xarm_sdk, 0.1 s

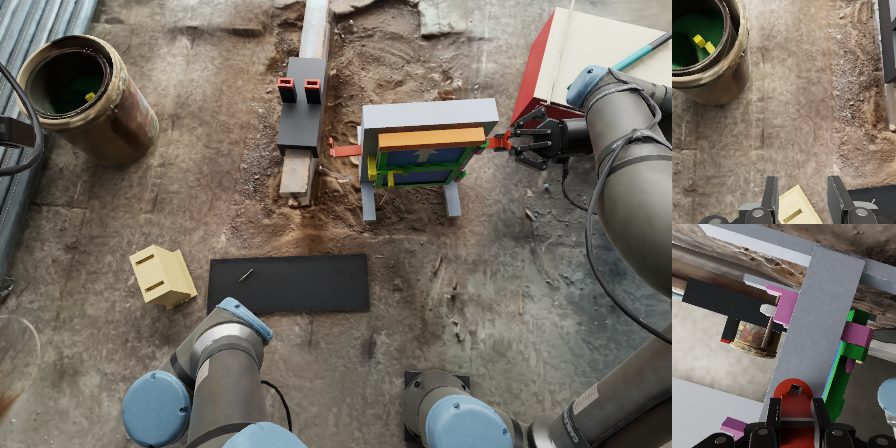R 557 -353 143, -6 99 -16, -95 -10 -30, 23. L 359 390 436, 34 0 -94, 0 -100 0, 35. Camera 159 -57 831, 27 6 -96, 8 -100 -4
right.set_servo_cartesian([557.1, -353.5, 143.4, -117.4, 70.1, -22.8])
right.set_gripper_position(223)
left.set_servo_cartesian([359.2, 389.7, 435.8, 179.9, -19.6, 0.3])
left.set_gripper_position(341)

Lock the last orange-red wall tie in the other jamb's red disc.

right.set_servo_cartesian([557.0, -352.7, 144.7, -171.8, 80.1, -75.1])
right.set_gripper_position(0)
left.set_servo_cartesian([359.1, 389.6, 435.9, 179.9, -19.6, 0.3])
left.set_gripper_position(345)
